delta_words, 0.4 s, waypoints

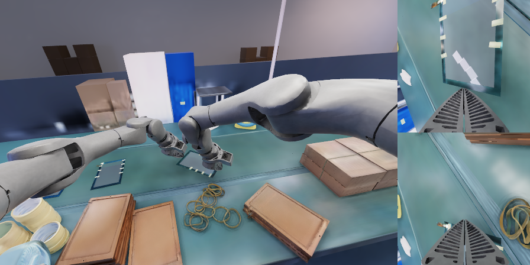R 84 562 615, 30 84 45, -38 54 -75, 0. L -123 562 726, 24 83 50, -41 56 -73, 0. Base. Camera 632, -2 50 87, 100 4 0

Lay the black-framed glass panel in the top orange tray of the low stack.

R right 0 tipaway 0 L right 0 tipright 1 B500481499
